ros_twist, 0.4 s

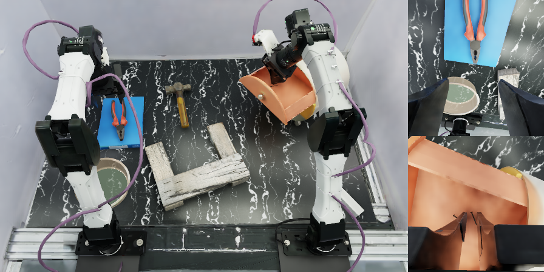R 485 -195 200, 32 38 -87, 84 -53 7, 17. L 399 336 186, 27 7 -96, 24 -97 -1, 72. Camera -172 33 944, 50 0 -86, 1 -100 0

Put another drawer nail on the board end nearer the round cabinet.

right_twist: {linear: {x: -0.003, y: -0.004, z: 0.003}, angular: {x: 0.00, y: 0.00, z: 0.00}}
right_gripper: {position: 0.008}
left_twist: {linear: {x: 0.000, y: 0.000, z: 0.000}, angular: {x: 0.00, y: 0.00, z: 0.00}}
left_gripper: {position: 0.072}
